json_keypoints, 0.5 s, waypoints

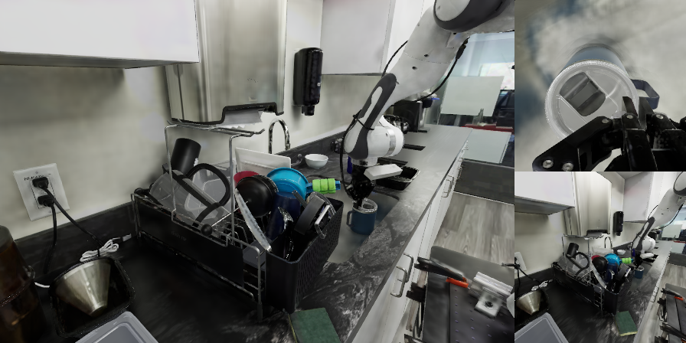R 432 -361 119, 0 0 -100, 53 85 0, 9. Camera 246 559 570, 55 -76 -34, -81 -58 -1
{"arm": {"points": [432.3, -360.7, 238.7, 424.1, -373.4, 118.7, 439.7, -348.6, 118.6]}}

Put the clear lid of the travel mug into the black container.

{"arm": {"points": [431.8, -360.7, 305.2, 425.6, -369.5, 185.2, 436.6, -352.4, 185.1]}}
